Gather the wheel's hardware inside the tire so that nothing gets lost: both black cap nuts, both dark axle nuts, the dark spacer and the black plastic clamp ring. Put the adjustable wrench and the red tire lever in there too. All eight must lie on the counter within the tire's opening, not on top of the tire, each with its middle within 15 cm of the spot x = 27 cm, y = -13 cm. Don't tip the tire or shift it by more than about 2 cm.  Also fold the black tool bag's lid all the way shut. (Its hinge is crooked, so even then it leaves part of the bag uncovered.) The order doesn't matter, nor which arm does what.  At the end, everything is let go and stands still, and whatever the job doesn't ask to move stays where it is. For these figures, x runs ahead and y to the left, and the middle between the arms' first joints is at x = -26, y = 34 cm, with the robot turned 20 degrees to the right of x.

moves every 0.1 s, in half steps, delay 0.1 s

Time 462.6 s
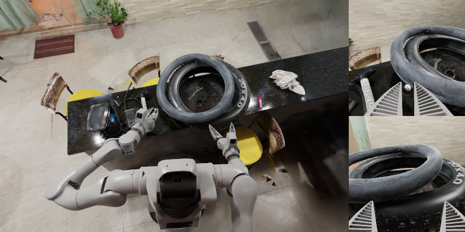C563 R571774377489537592599502511118e556732217 L473762399532548582595490469019e376716280

R565494518504494504500 L554446533508514499500
R565498522502494504500 L556450536506516498500e508522561
R565498524500496504500 L555452542506518498500e514528563
R562496526498496504500 L562456540504520498500
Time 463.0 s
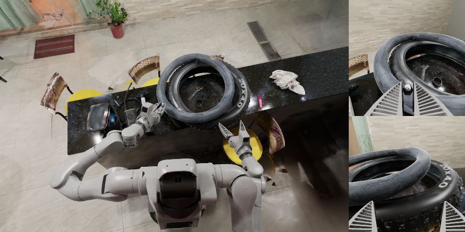C563 R585772381485535593599504514118e565740224 L485755404542546578590489458019e378719292

R560496530496496504490 L562472540502518500500
R560498534494496504490 L563486544500518502500
R560496534494496504495 L563492544500520502500
R560498536492498501479 L561498544500518504500
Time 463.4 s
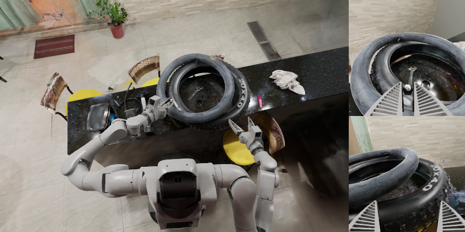C563 R599771386483537591599507516107e578747233 L497755411552548571584489447019e383724306

R560500538490498501479 L562510538496516506500
R558500540488498501490 L564512534496516506500
R558502540488498501480 L562514534496516506500
R557504542486498501479 L562520532494516508500
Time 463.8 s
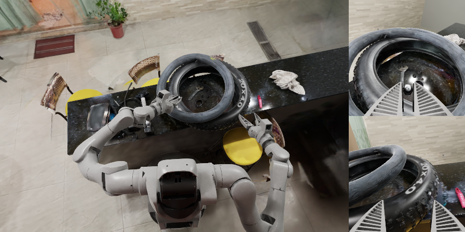C563 R610771393482543589598509515079e591750244 L508760416556553564579490439019e389726320

R557504542486500501490 L560522532494516508500
R557502544486500499482 L562522532495514510500e556498568
R559502544486500497481 L562526530495514510500e558492566
R557502544486500497490 L564526526493514510500
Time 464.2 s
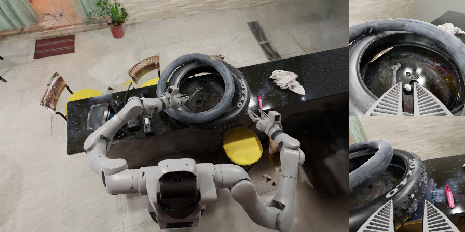C563 R624773401483552583599510514040e606747260 L521768422559560554572492431019e401725335

R555504546484502499500 L560528526493512510500
R553508545484504499500 L561528524493512510500
R555508546484504497500 L561530522493512510500
R553512549484504497500 L559532520495512512500
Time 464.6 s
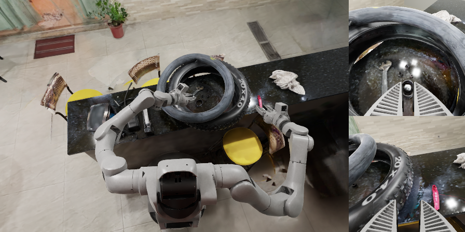C563 R634774409485560579599510510040e615743272 L531775426558567546567492426019e412722345

R551514551484504495500 L561536516495514512500e565450550
R551512551486506495500 L561538514493514512500e569446546
R551518551486508495500 L555530524497512512500
R547524553486508495500e522454570 L555536516497512512500
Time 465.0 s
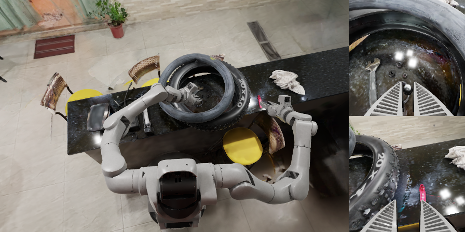C563 R645780419490570571600508505040e621735289 L543786429555575537560495420019e427713354

R545522553486508493500e518452571 L556540510497514512500
R539524553487508489500 L552542509497514510500
R525522552489506491500 L546538509499512510500
R515514547492506494500 L538532506499508508500
